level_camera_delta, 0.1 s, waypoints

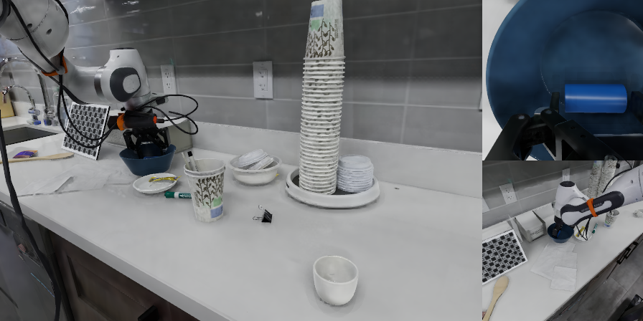R -309 314 978, 5 99 16, -99 4 9, 74. Camera 349, -2 33 94, 100 5 0

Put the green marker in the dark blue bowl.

R507462485500510501464
